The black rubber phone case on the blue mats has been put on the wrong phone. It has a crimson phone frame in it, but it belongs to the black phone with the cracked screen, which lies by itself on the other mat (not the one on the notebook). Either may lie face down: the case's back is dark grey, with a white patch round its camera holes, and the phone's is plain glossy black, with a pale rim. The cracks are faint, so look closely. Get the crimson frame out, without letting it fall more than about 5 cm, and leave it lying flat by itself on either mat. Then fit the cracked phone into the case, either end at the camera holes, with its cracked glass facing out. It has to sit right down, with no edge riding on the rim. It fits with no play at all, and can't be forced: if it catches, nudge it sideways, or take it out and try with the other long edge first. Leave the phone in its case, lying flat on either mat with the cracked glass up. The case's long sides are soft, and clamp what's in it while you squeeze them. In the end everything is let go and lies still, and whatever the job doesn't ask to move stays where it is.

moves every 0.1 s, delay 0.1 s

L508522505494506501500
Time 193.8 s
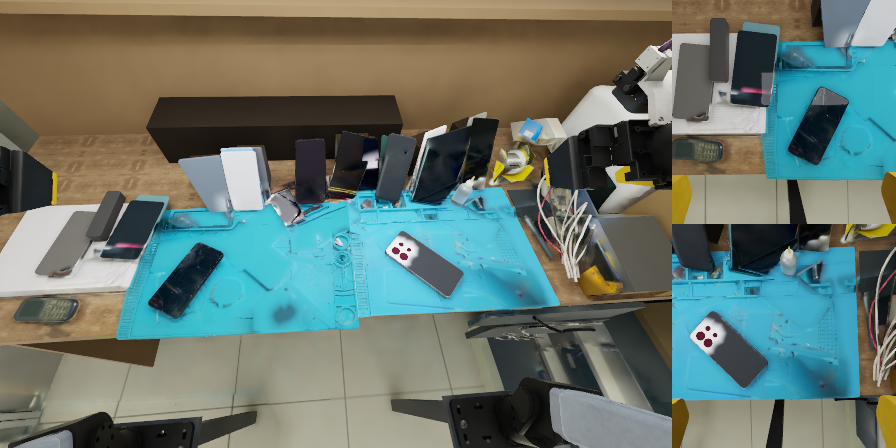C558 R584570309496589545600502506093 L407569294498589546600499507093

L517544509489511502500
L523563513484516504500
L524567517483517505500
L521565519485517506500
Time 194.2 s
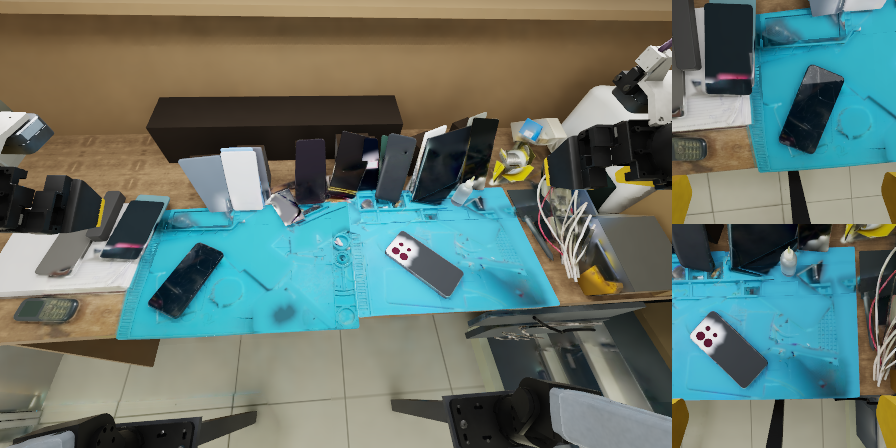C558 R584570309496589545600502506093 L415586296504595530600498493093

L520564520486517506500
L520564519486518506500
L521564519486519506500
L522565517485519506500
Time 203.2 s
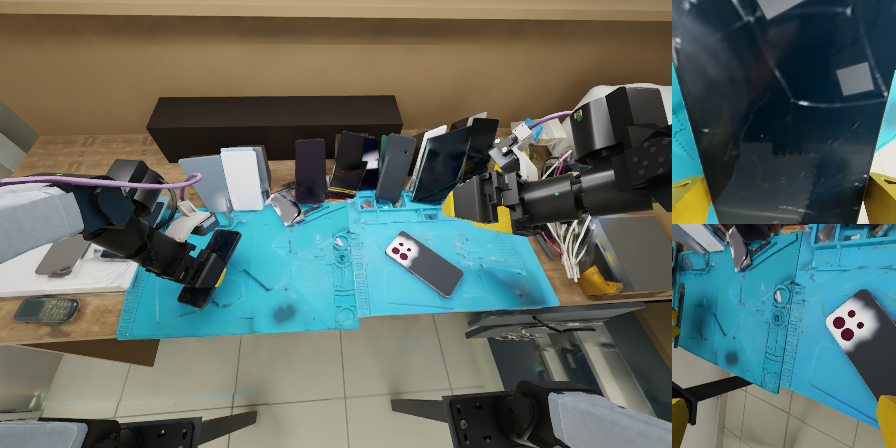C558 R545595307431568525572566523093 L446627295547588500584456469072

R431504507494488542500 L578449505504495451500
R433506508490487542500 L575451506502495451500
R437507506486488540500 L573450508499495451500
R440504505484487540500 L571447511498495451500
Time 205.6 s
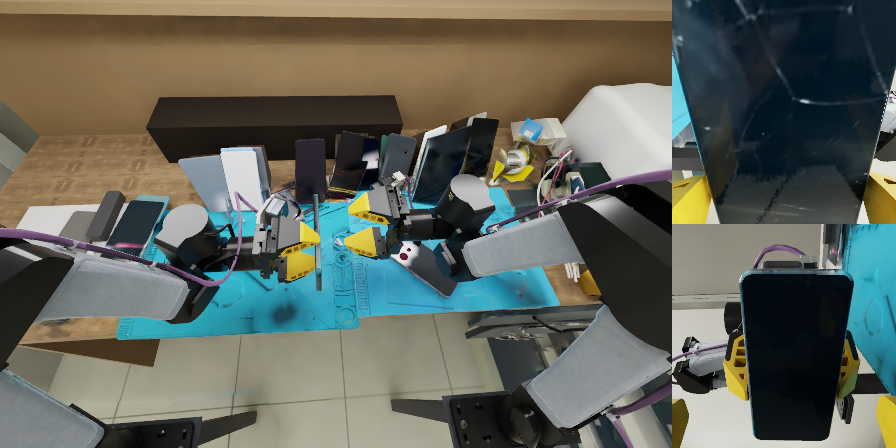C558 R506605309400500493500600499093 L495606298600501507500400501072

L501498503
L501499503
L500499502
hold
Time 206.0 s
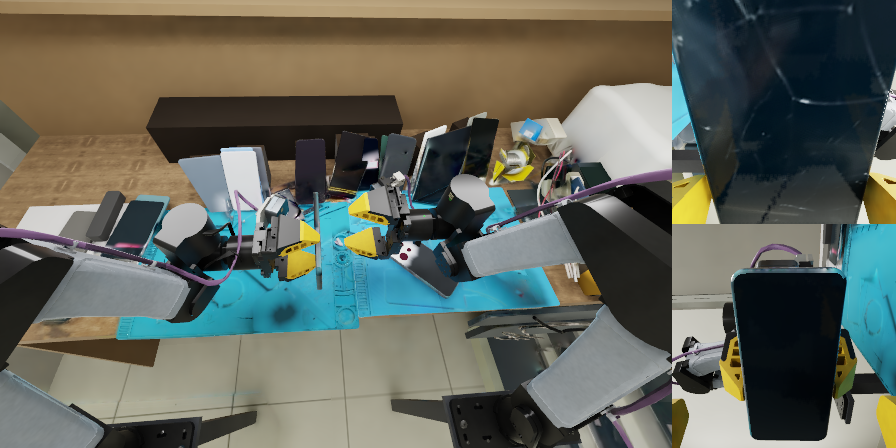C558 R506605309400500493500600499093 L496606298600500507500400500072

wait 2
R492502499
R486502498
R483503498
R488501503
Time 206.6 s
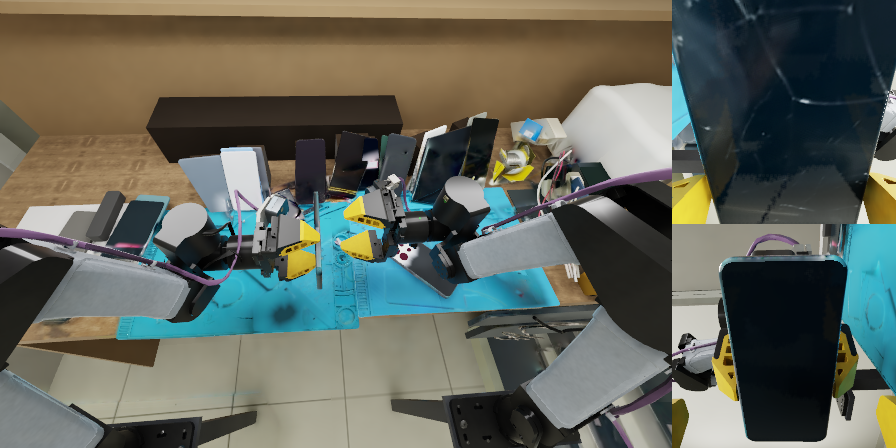C558 R504606306400500490500600498093 L496606298600500507500400500072

R491500507501504500500
R491498508502504500500
R490498508502504500500
R489498507502503500500
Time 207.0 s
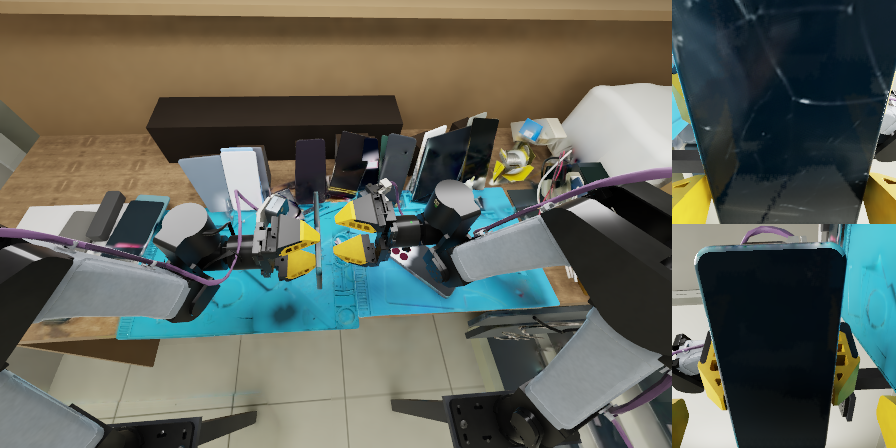C558 R500607305401500490501600497093 L496606298600500507500400500072

R489499509502504500500
R489499509502504500500
R491498510502504500500
R494496511502503501500
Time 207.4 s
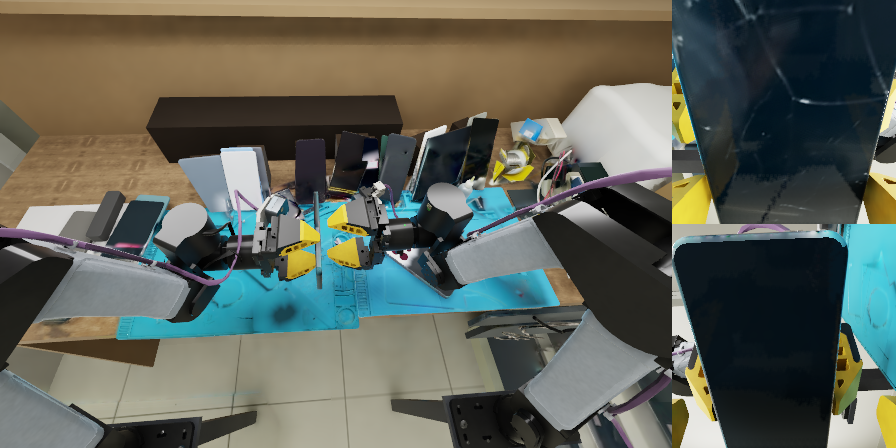C558 R498608304401501490501600496093 L496606298600500507500400500072

R496496512502503501500
R497496511502503501500
R497494511503503501500
R497493510503503501500
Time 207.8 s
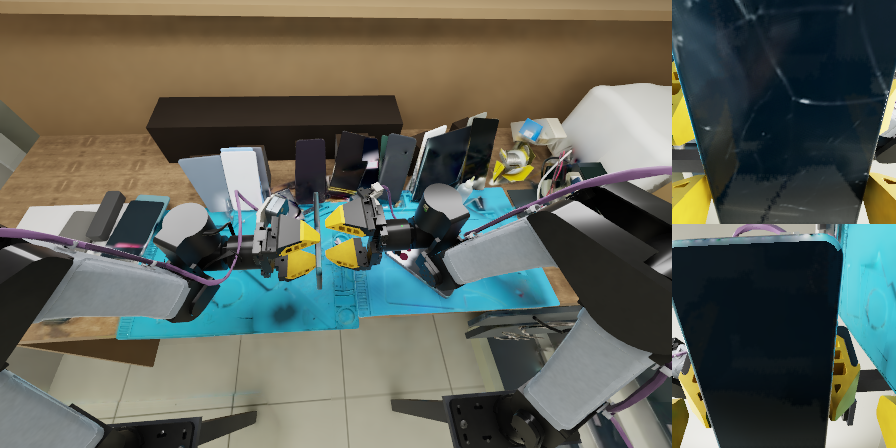C558 R497608305400501490501600496093 L496606298600500507500400501072

R498494509503503501500
R499497505
R500499503
hold
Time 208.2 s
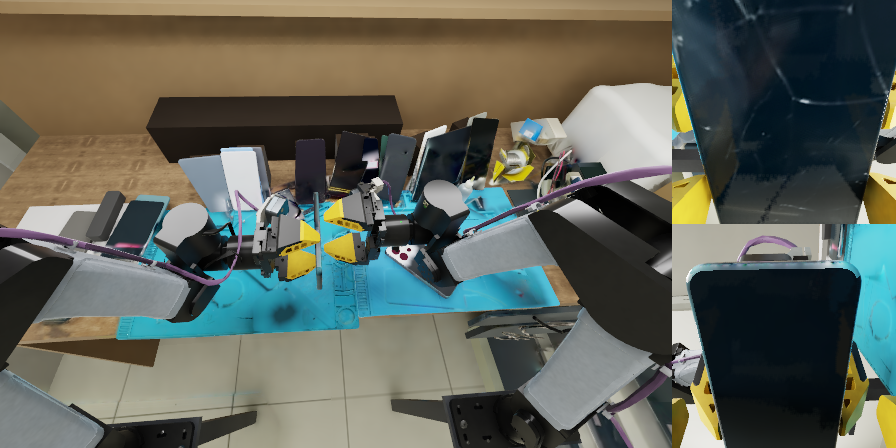C558 R496607307400500493500600498093 L496606298600500507500400501072

hold
hold
hold
hold
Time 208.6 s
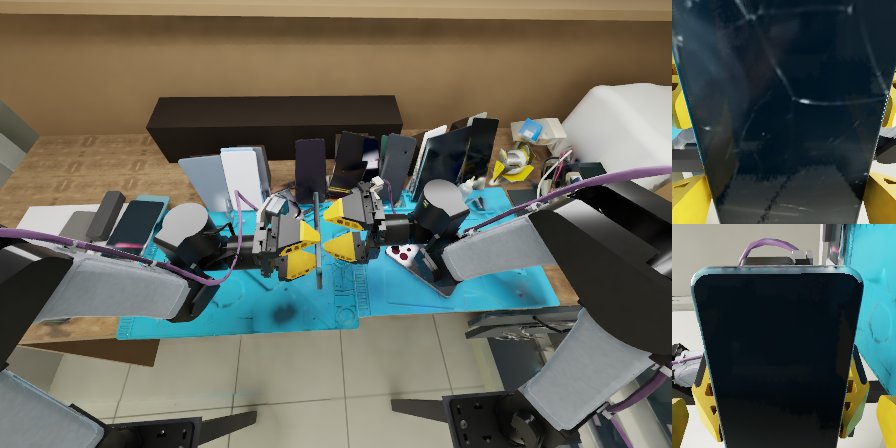C558 R496607307400500493500600499093 L496606298600500507500400501072

R498500500
R495500499
R493500499
R491501498
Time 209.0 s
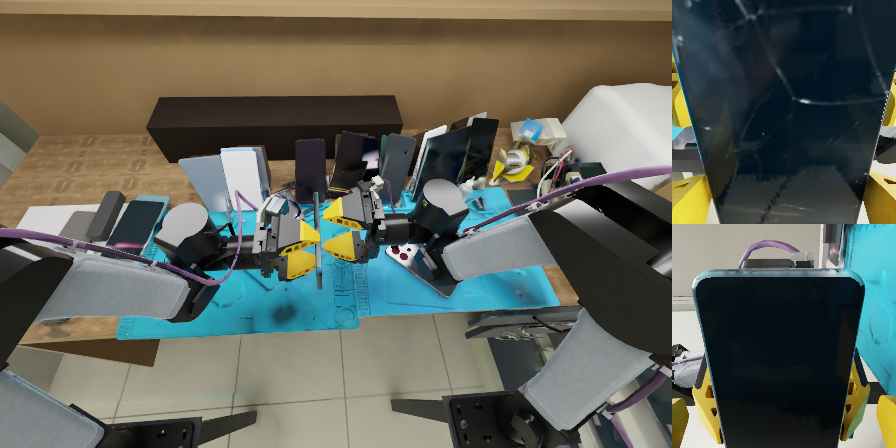C558 R496606307400500493500600499093 L496606298600500507500400500072

R491501498
R491502499
R494503500
R496504500
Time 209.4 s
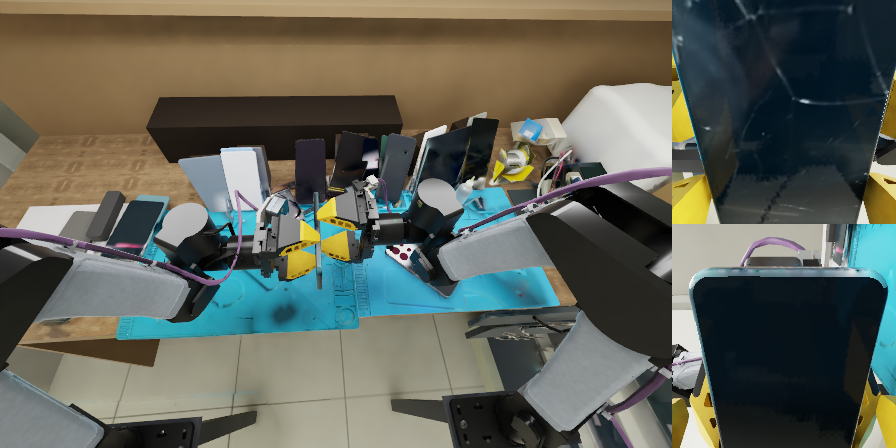C558 R493605307400500493500600500093 L496606298600500507500400500072

R498505500
R499505499
R499505499
R499504499
R499504499
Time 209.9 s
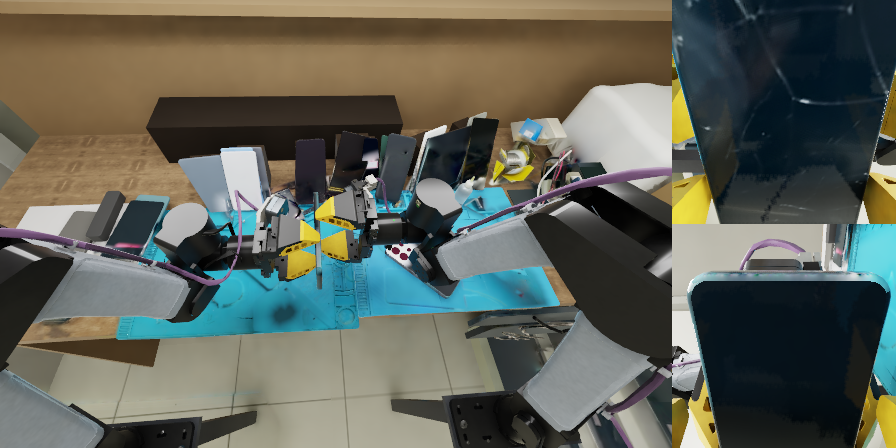C558 R493606307400500493500600500093 L496606298600500507500400500072

R499502499
hold
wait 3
R500500500499500500494
R500500500499500500494
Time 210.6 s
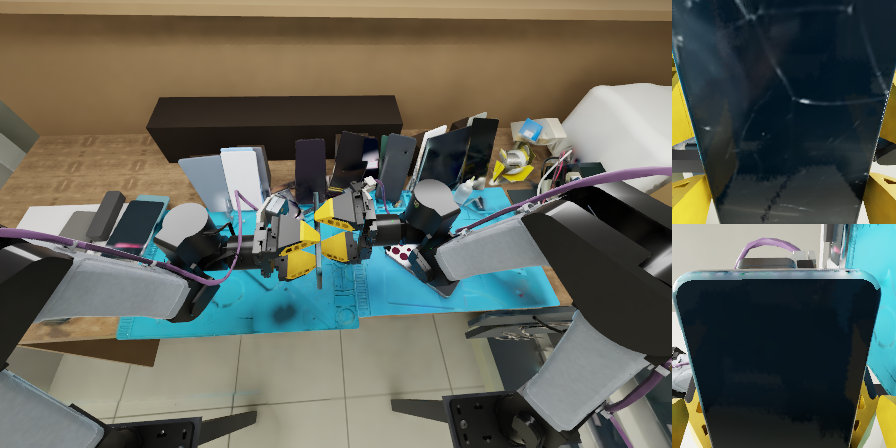C558 R493607307400500493500600499092 L496606298600500507500400500072

R500500500499500500487
R500500500499500500487
R500500500499500500487
R500500500499500500487
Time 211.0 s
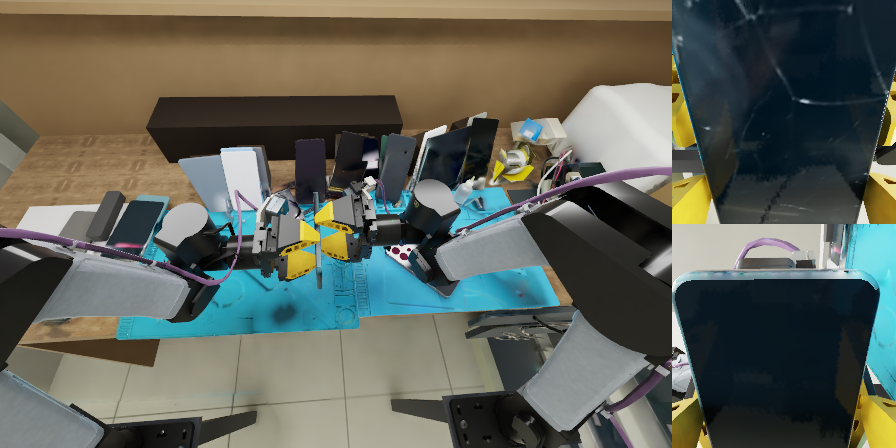C558 R493606307400500493500600499075 L496606298600500507500400500072

R500500500499500500487
R500501500499500500487
R500501500499500500494
R500501500500500500494
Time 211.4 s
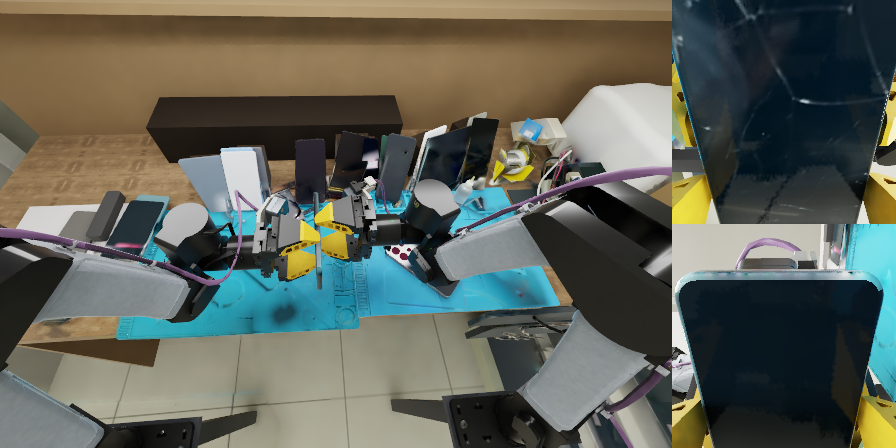C558 R493606307400500493500600499072 L496606298600501507501400501072

R500500500500500500494
R500500500500500500504
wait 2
L500500500500500500521
L500500500500500500521
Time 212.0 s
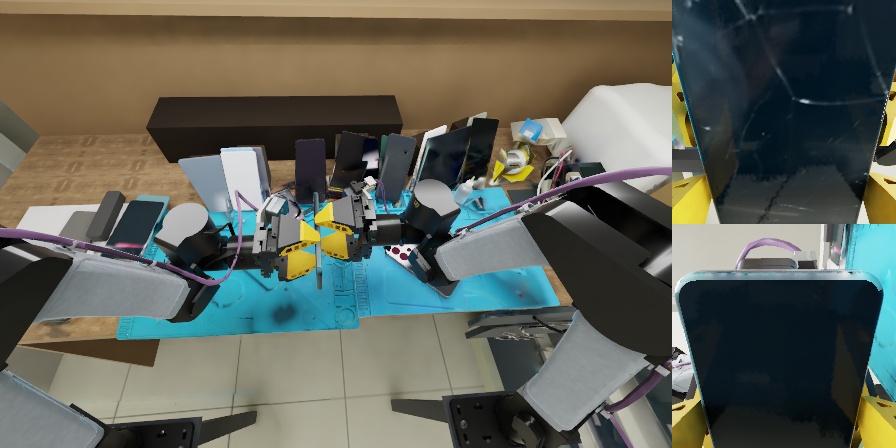C558 R493607307400500493500600498072 L496606298600500507500400500079

L500501500500500500514
R500495499 L500504500
R500495499 L500504500
R500495499 L500504500
R511495500503500500500 L492504506
R522496501503500499500 L484503512
R542500502507501490500 L477503516
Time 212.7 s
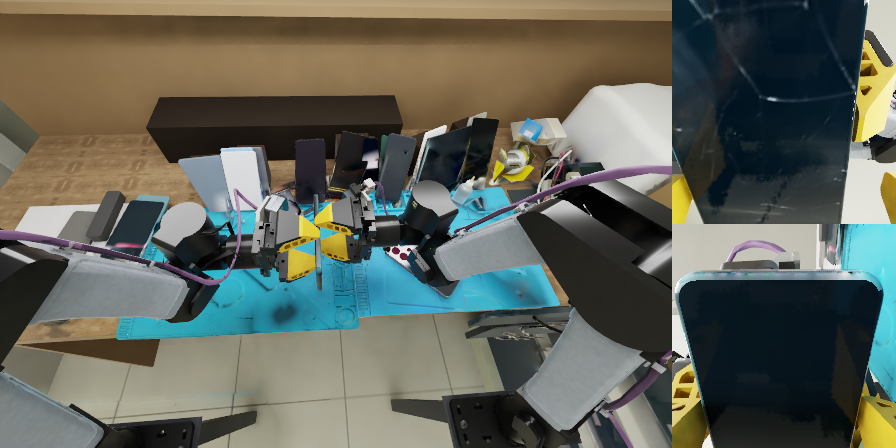C558 R493608307400501493501600497072 L495605298600500507500400499092

R559504503512501481500 L473503519
R571506501516500473500 L474505517498503501500
R574513495516498468500 L476508514497505501500
R581523493513496462500 L484511508495505502500
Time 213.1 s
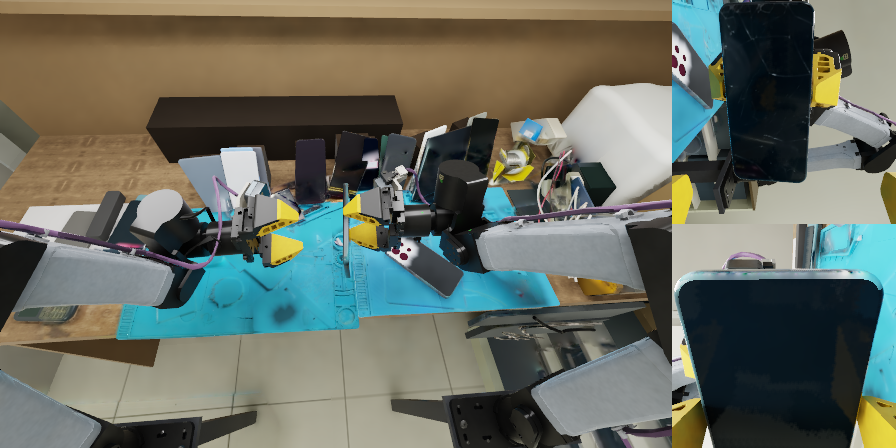C558 R507607313401516503516598507072 L487603305599499511499400496092

R593526489511497457500 L492513502494505502500
R606524489509497453500 L498513498493505502500
R612521486507496450500 L500513498493504502500
R614521480501494449500 L500513499493503502500
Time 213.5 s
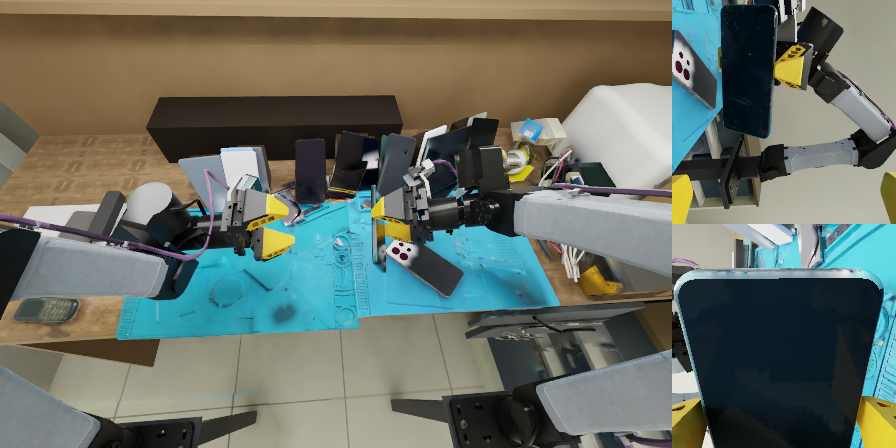C558 R525615318411544510545588514072 L484602306600498509499400494092

R611523475495493449500 L500513500493503502500
R599524472489493453500 L500512500493502501500
R584526472485494459500 L499510501494501501500
R578528476483497462500 L499506500496501500500
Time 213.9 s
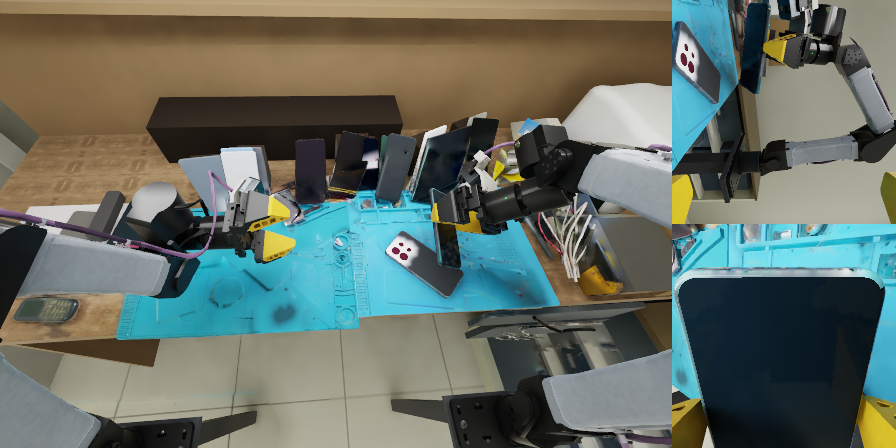C558 R562621321449585515586549515072 L484605306600500507500400498092

R580528483483500463500
R579525487485502465500
R574522489487502467500
R556520488489501475500 L500498501
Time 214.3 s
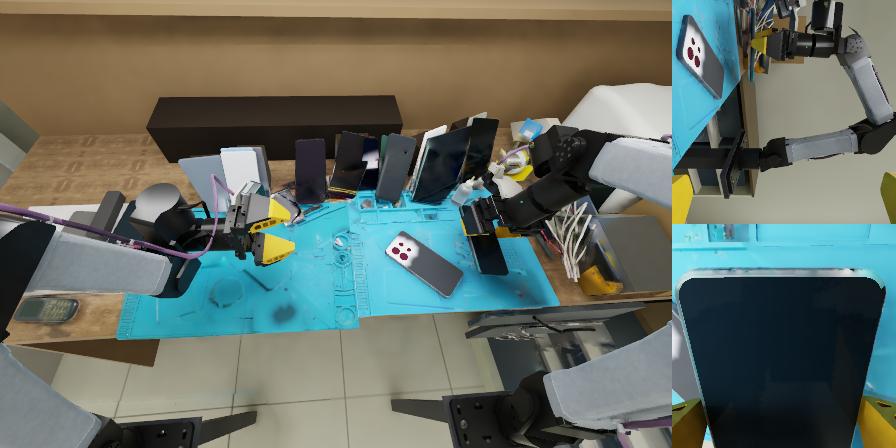C558 R585629320483598506598516509072 L484606306600500506500400501092

R542519490491500481500 L500498501
R526518493494500489500 L500498501
R516519494496499494500 L500498500
R509515492496500498500 L500498500
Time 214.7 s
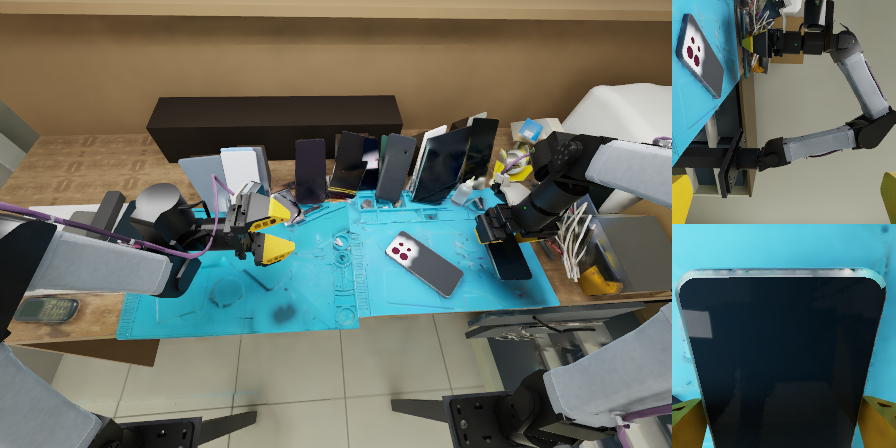C558 R594633320498600503600502508072 L484606306600500506500400502092

R506513489495500500500
R504510487494500501500
R503509486494500501500
R503508486494500501500
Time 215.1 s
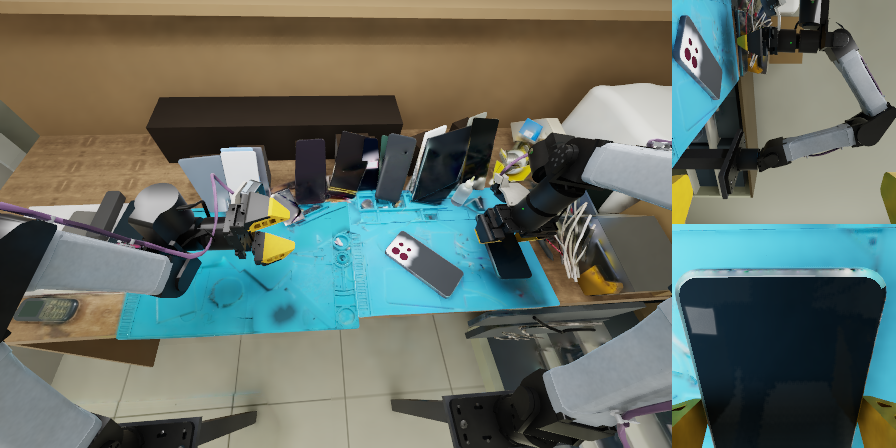C558 R595635321500600504600500508072 L484606306600500506500400500092

R503508486494500501500
R502507487495500501500
R501505490496500501500
R499502493497500501500
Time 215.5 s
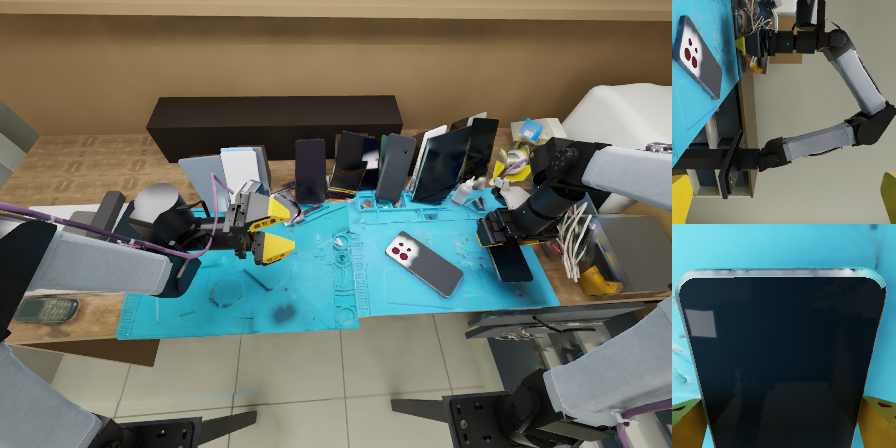C558 R596637319500600501600500508072 L484606306600500506500400500092

R499500496
R499499496
R499499496
R499499497
R499499498
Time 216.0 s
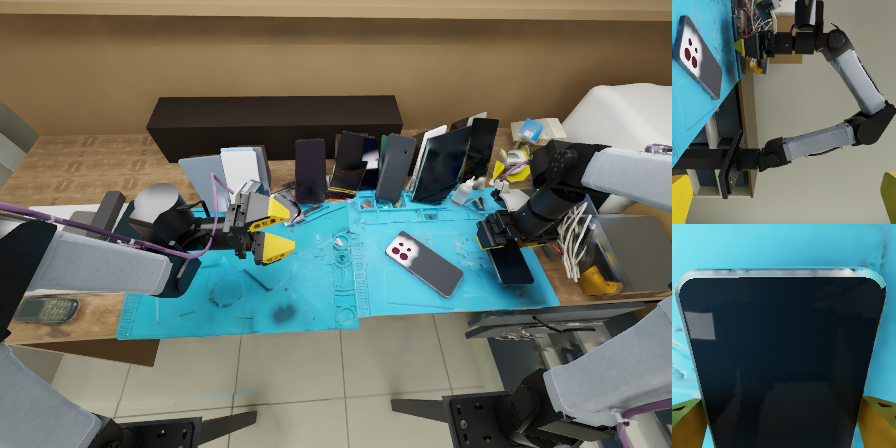C558 R596637318500600500600500508072 L484606306600500506500400500092

hold
hold
hold
hold
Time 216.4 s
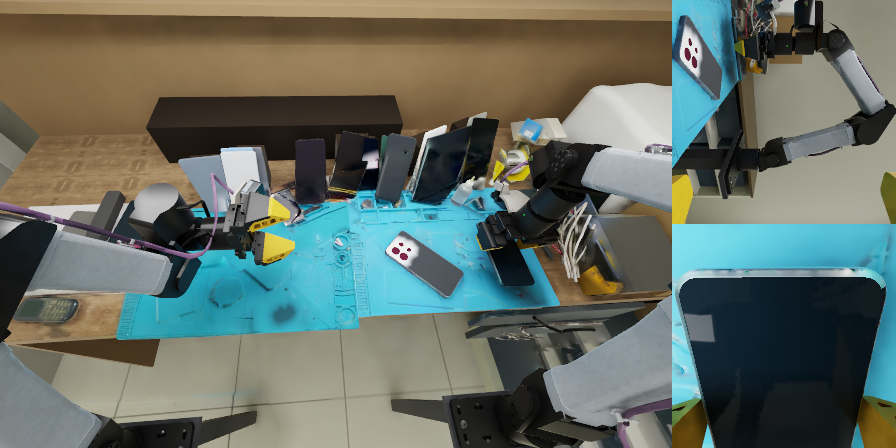C558 R596637318499600499600501508072 L484606306600500506500400500092

hold
R500505501
R500509501
R500512501
R500514502
R501514504
R501513507503500499500
R501510507504500499500
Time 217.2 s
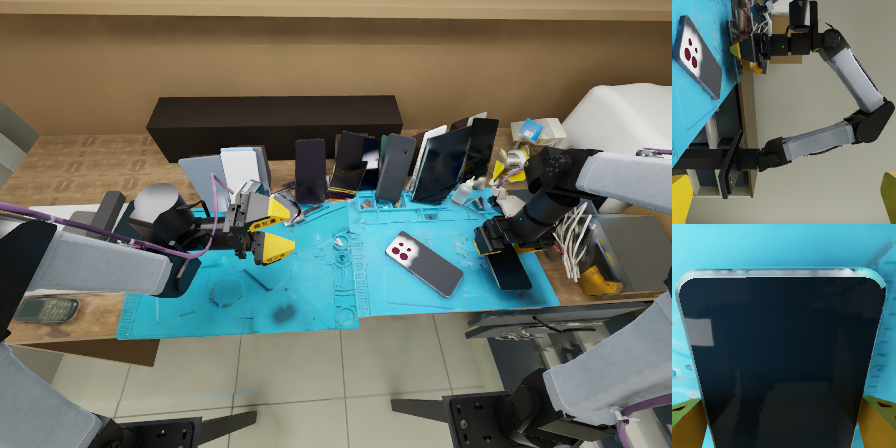C558 R595640316499600496600502508072 L484606306600500506500400500092

R501510507504500499500
R501510507503500499500
R501509507503500499500
R501507506503500499500
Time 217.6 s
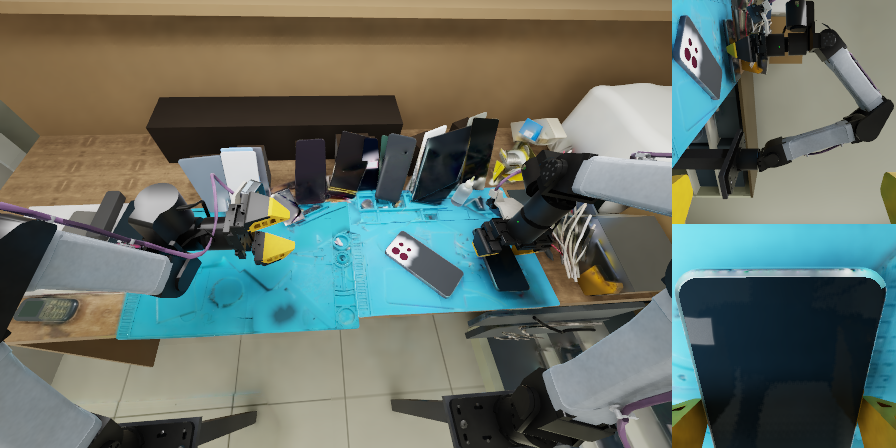C558 R595642316499600496600501508072 L484606306600500506500400500092

R501504506503500499500
R501503506503500499500
R501503506503500499500
R501503506503500499500
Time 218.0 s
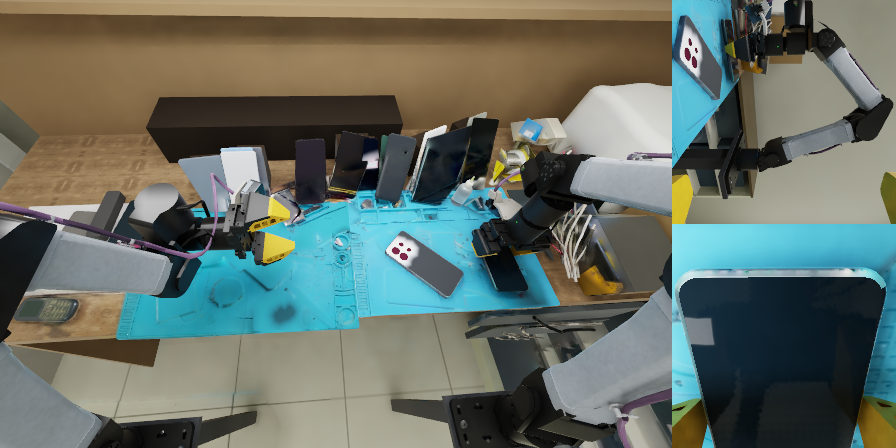C558 R595643317499600497600501508072 L484606306600500506500400500092

R501503505
R500502503
R500502502
hold
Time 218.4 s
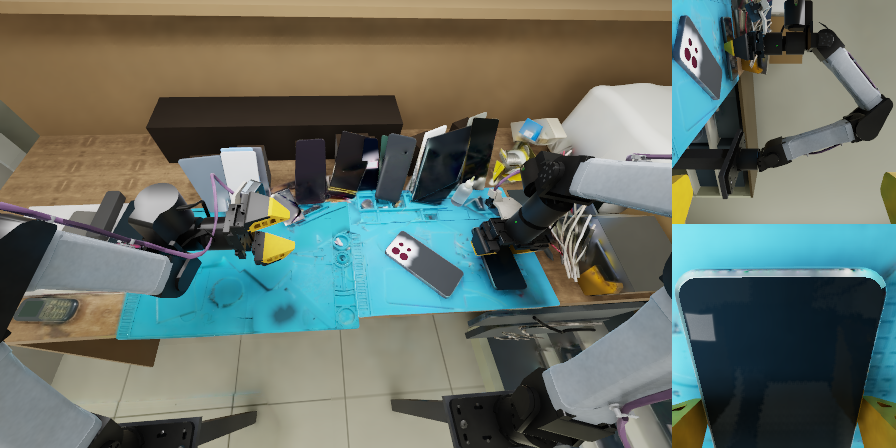C558 R596643318499600499600501508072 L484606306600500506500400500092

hold
hold
hold
hold
R500500499500500500517
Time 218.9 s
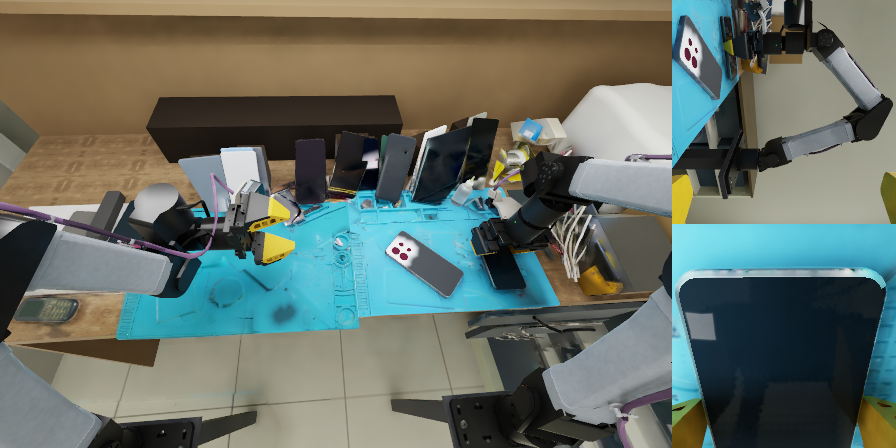C558 R596644318500600499600501508072 L484606306600500506500400500092

R500500499500500500517
R500500499500500500512
hold
hold
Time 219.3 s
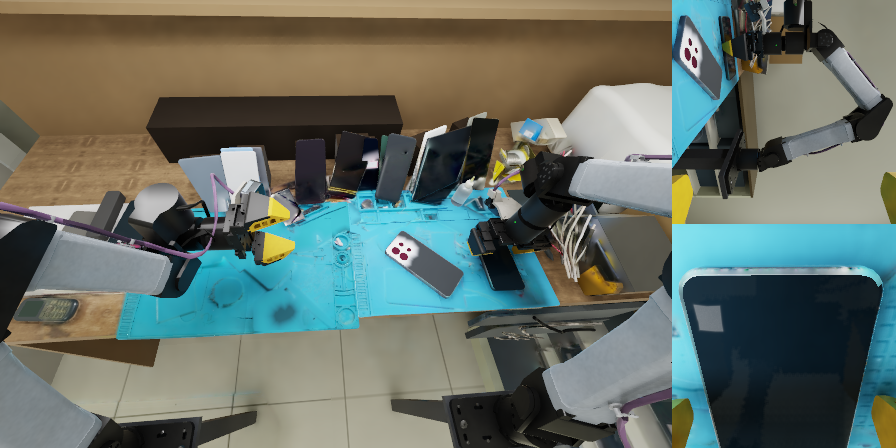C558 R596644318500600499600501508088 L484606306600500506500400500092

hold
R500487500
R500475500
R497465500501499500500
R495455502502498500500
R476457502505489502500
R456464500507480503500
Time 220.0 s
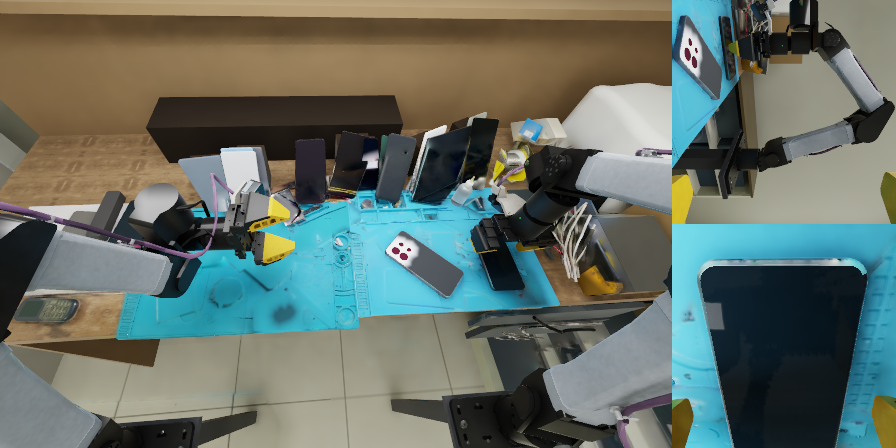C558 R595637318500600500600500509088 L484606306600500506500400500092

R434475497508470505500
R423484494509464507500
R419489494510462508500
R419489500513462510500
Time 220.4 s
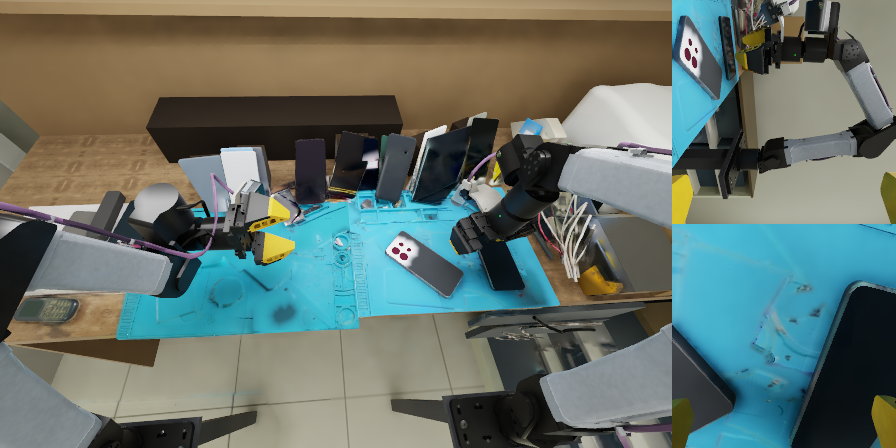C558 R574633316497600504591501541088 L484606306600500506500400500092

R418487506515462511505
R417486508516462512505
R441487508513473510500
R466488507510484508500
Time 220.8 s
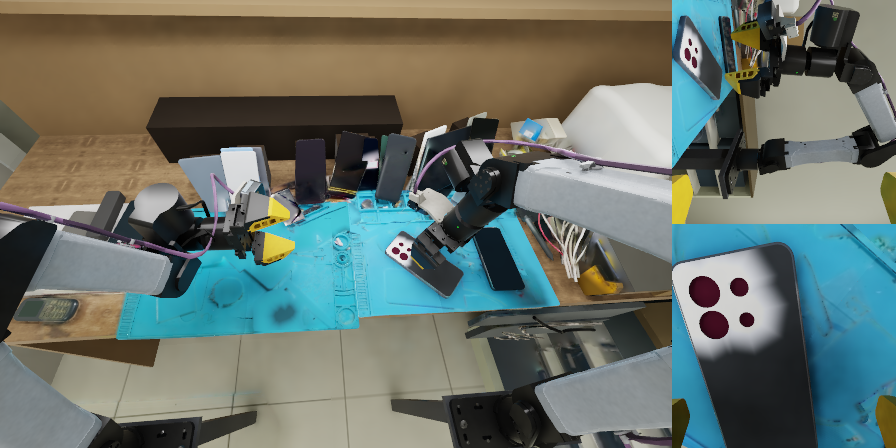C558 R553632315489599510572501569092 L484606306600500506500400500092

R486489507507493506500
R493489506505497505500
R493488506505498505500
R493488505504498505500
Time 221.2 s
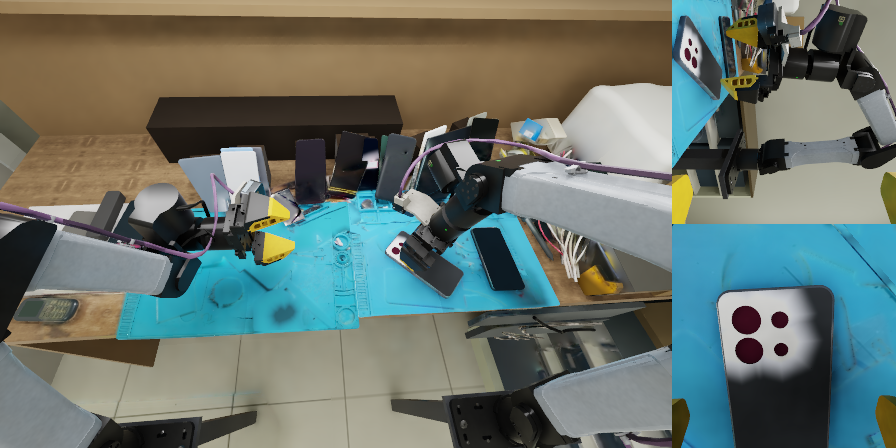C558 R548632316486598512566500575092 L484606306600500506500400500092

R494489505504498505500
R495493503503499504500
R497496503
R499499502
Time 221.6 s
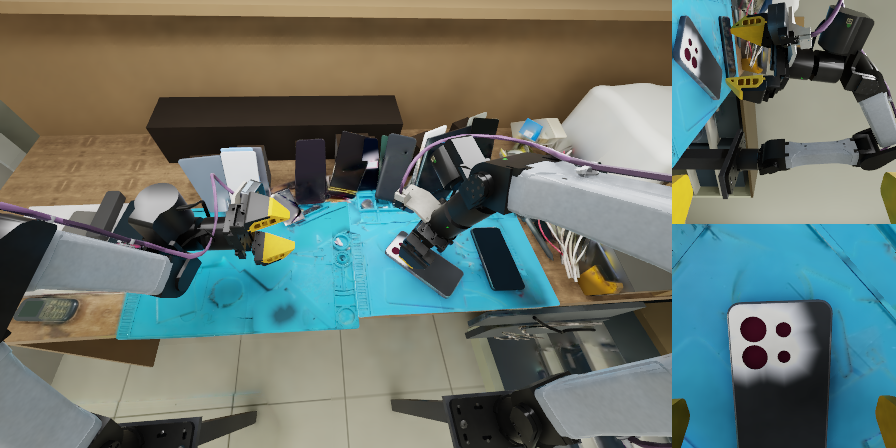C558 R547630317482597515565500576092 L484606306600500506500400500092

hold
hold
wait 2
R497508502
R494514505
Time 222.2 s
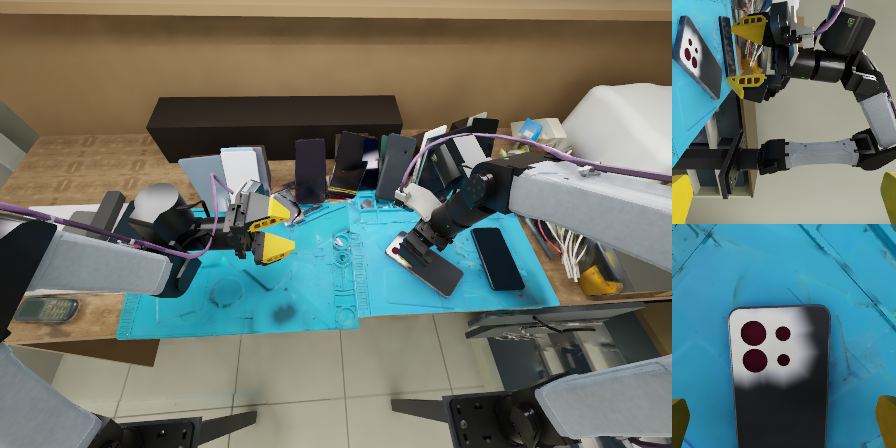C558 R546629317481597516565500576092 L484606306600500506500400500092

R491518506
R493519503
R493521501496501498500
R492520500496501498500
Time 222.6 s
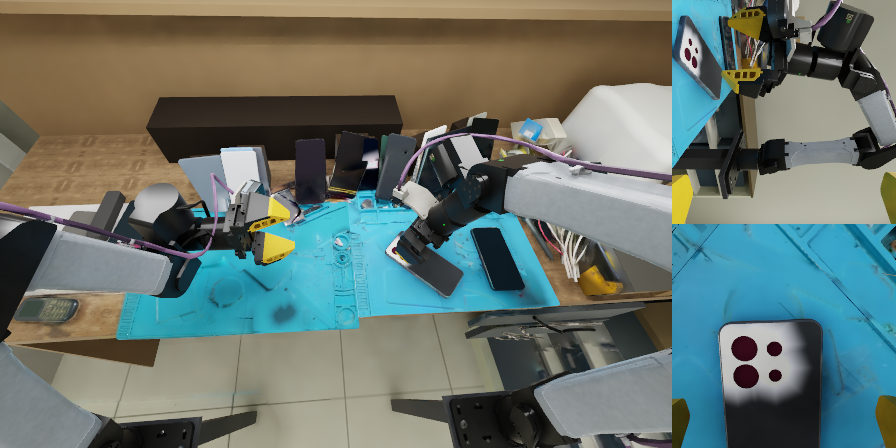C558 R546631320480596518565499576092 L484606306600500506500400500092

R492520500497501498500
R492519501497501499500
R493518501
R493519500497501498500
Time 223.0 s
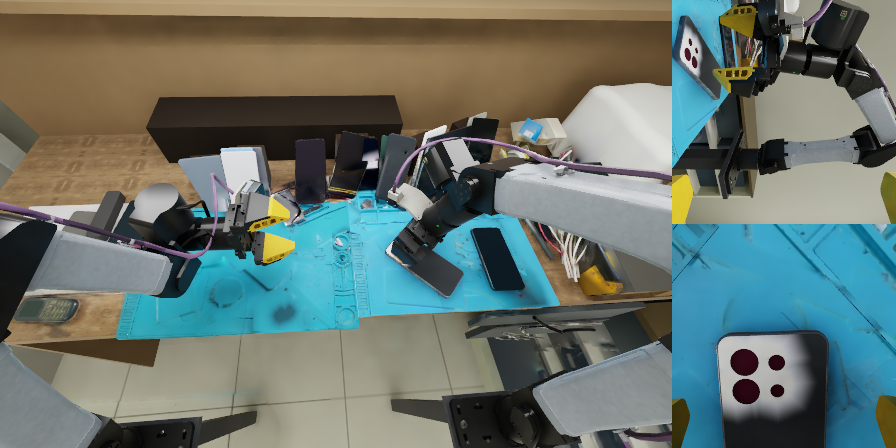C558 R544634321480596518564499576092 L484606306600500506500400500092

R493519499497501498500
R494516498497501498500
R497514497497501498500
R498513496497501498500
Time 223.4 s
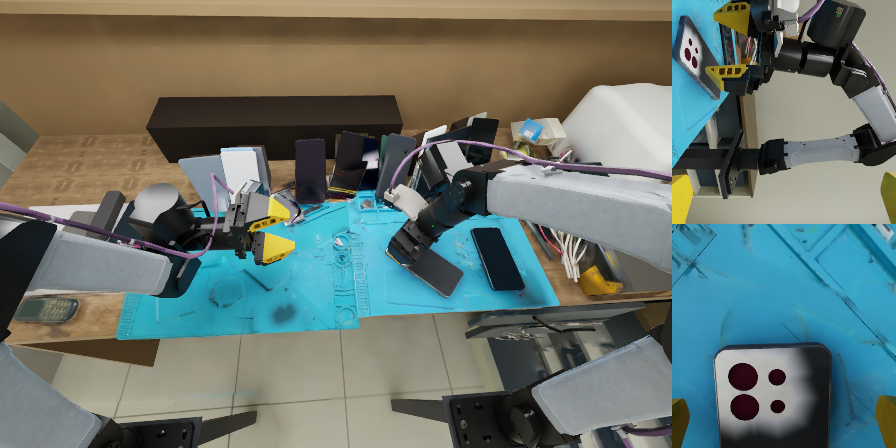C558 R543635322479596518564499577092 L484606306600500506500400500092

R498513496496501498500
R498513495496501498500
R498513495496501498500
R499510496497501498500
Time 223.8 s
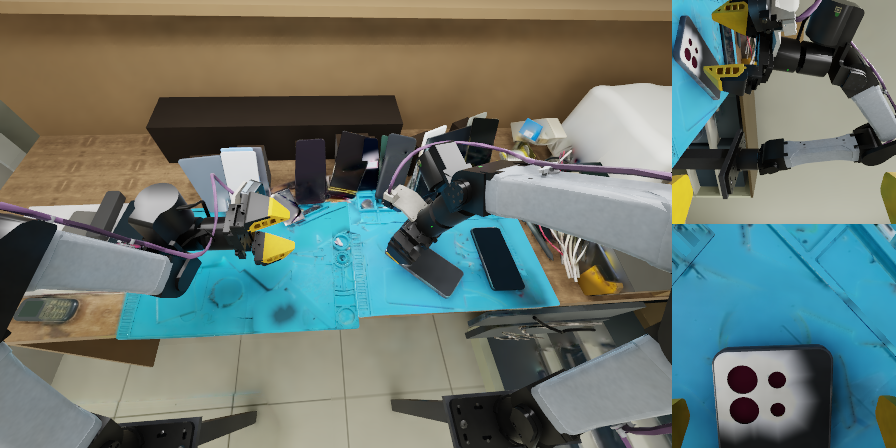C558 R542637321479596517565500576092 L484606306600500506500400500092

R500506497
R501503499
R502501500
R502501500
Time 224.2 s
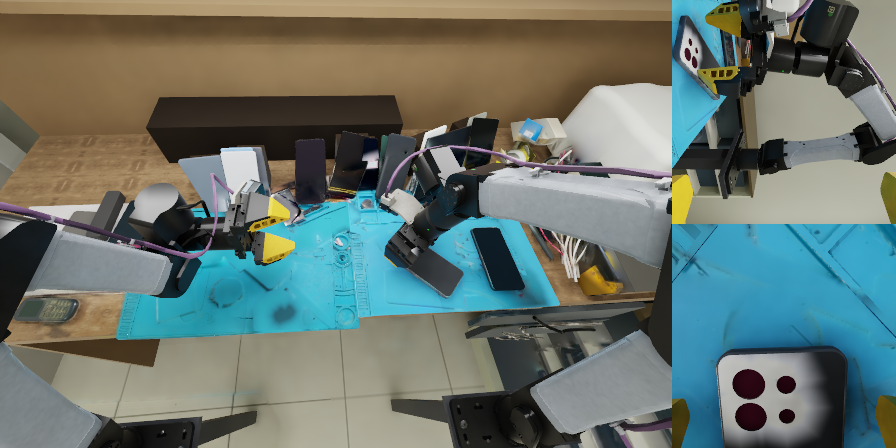C558 R542638321480597516565501576092 L484606306600500506500400500092

hold
hold
hold
hold
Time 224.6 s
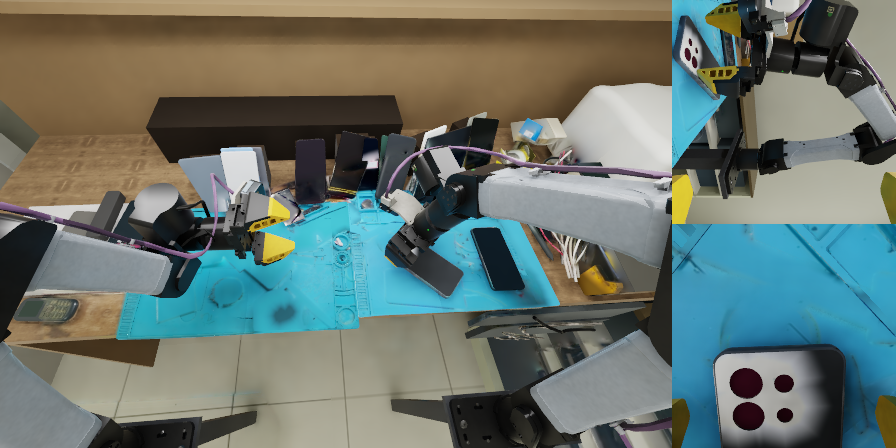C558 R542639321481597516565501576092 L484606306600500506500400500092

hold
R499503499
R498507499
R498509499
R498510500
R499507501
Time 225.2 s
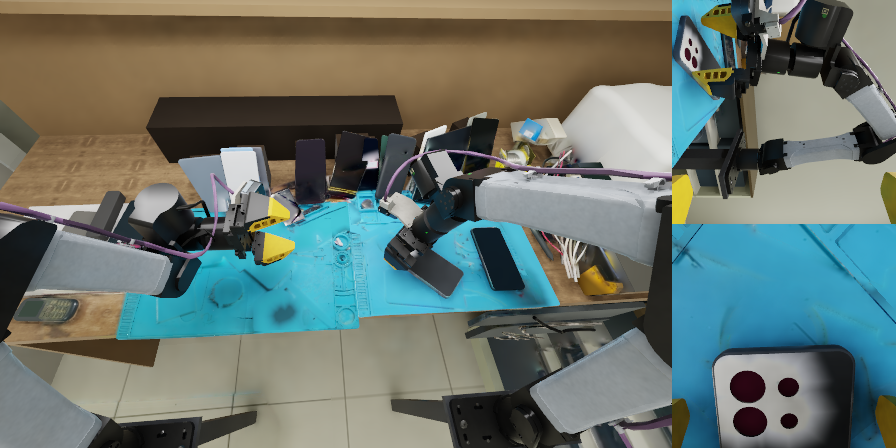C558 R542641320481597515565501576092 L484606306600500506500400500092

R499506502
R499506502
R499506502
R499504502
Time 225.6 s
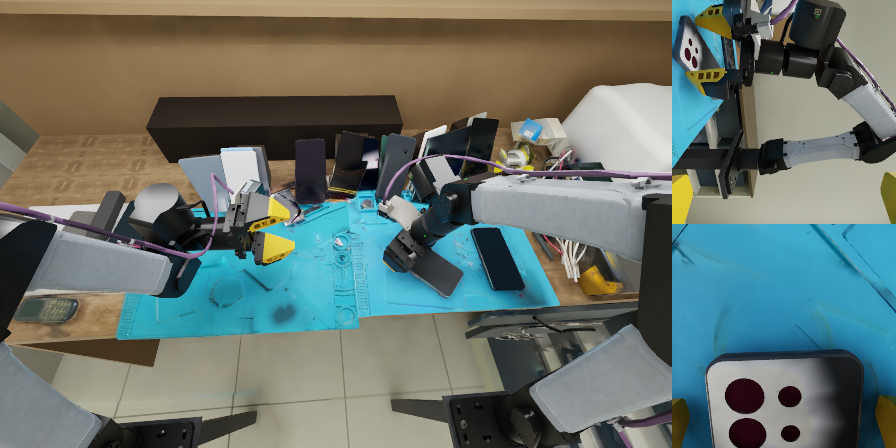C558 R542644320481597515565501576092 L484606306600500506500400500092

R499501502
R499500502
hold
hold
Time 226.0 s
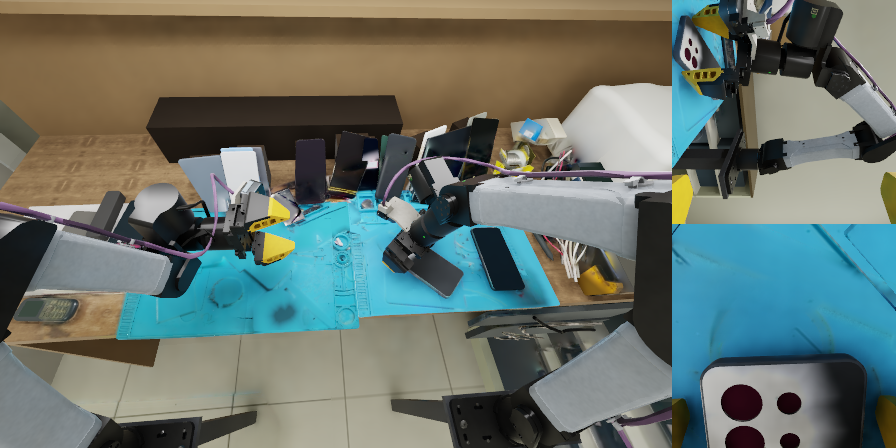C558 R542644320481597516565500576092 L484606306600500506500400500092

hold
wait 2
R500500500500499500495
R500500500500499500495
R500500500500499500490
